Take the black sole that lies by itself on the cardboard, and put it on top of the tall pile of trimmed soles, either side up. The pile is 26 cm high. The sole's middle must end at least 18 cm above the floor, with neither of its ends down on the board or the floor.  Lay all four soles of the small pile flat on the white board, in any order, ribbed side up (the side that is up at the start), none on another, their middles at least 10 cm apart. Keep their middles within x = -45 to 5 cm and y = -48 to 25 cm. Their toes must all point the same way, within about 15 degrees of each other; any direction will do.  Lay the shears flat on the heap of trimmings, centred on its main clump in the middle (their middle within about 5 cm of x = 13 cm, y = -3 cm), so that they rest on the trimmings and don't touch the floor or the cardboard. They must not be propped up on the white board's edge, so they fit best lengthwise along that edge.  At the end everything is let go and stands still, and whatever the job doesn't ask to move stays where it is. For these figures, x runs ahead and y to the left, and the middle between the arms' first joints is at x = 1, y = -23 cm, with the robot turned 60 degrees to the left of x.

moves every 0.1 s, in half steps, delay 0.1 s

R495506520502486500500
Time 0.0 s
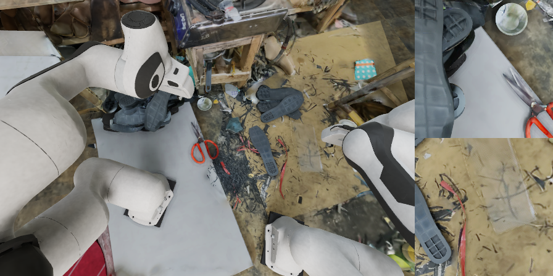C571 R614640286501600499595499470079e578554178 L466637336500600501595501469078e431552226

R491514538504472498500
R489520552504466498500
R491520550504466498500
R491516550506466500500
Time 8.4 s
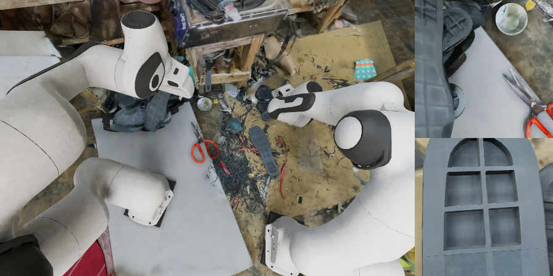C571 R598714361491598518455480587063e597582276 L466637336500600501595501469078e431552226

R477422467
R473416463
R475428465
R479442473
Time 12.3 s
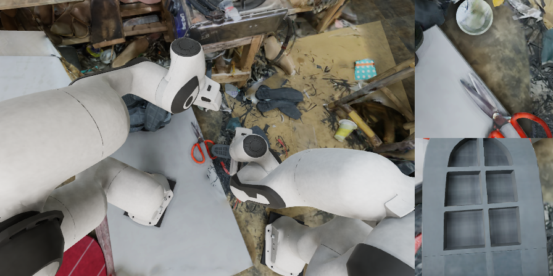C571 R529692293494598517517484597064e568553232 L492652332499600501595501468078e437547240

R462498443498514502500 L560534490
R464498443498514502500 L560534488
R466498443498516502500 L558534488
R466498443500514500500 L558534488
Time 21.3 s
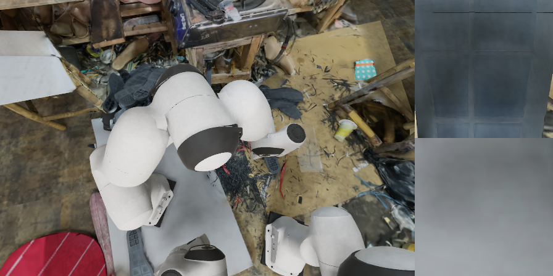C571 R481691199500600500584500554077e555554207 L574706299500600501596499527060e494573285

L480458503
L488478502
L490480500
L490478502
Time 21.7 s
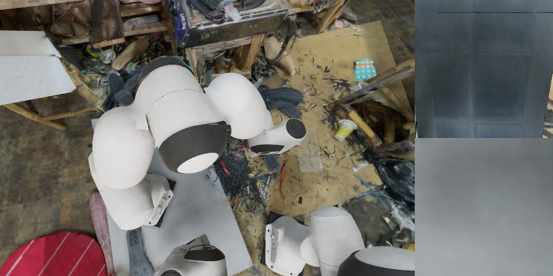C571 R481691199500600500584500554077e555554207 L571699300500600501596499527060e489567284

L490476502
L492480500
L492484500
L492484500
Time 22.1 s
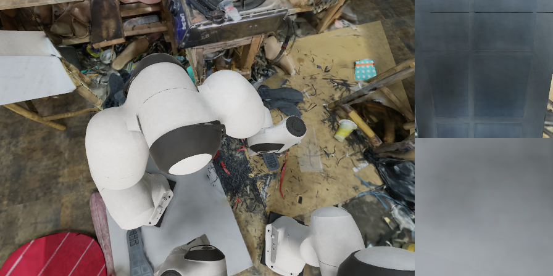C571 R481691199500600500584500554077e555554207 L569695300500600501596500527060e486564283

L492482502
L494486500
L496490500
L498494500
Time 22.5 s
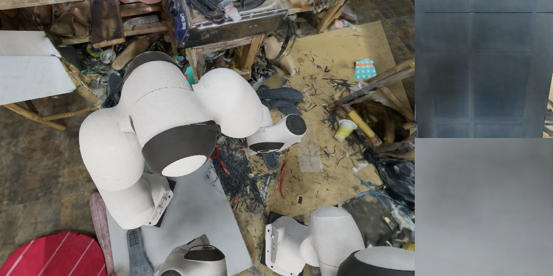C571 R481691199500600500584500554077e555554207 L568693300500600501596499527060e485563282

hold
hold
hold
hold
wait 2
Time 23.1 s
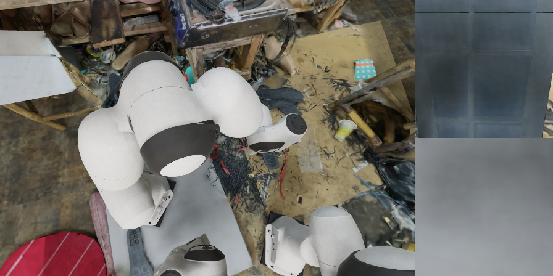C571 R481691199500600500584500554077e556554207 L568692301500600501596500527060e484562282

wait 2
R515502524 L476484505498508498500
R531502549500498500500 L452468511498516498500
R542502567500496502500 L436456516498516498500
R540498563500496504500 L440458514498516498500
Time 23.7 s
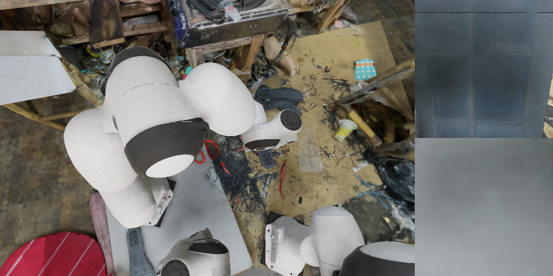C571 R486692208500600500583500555077e557553209 L560686303501600500598499518060e477558280

R539500555500496502500 L446464509498516498500
R538502557502496502500 L444464512498516498500
R540502559502496502500 L444460512498516498500
R540502559500496502500 L446460513498516496500
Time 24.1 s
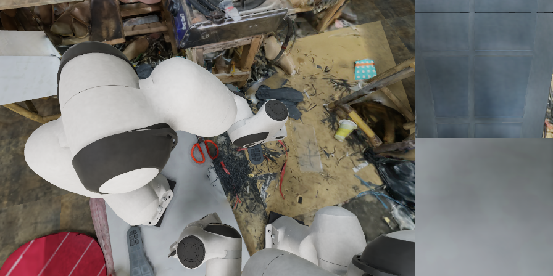C571 R494693220499600500582501557077e561551212 L548679306502600498600498506060e466551273

R540500559500496502500 L446460513498516496500
R538500559500496502500 L444462512498516498500
R538500557500496502500 L444462512498516498500
R538500557500496502500 L444462512498516498500
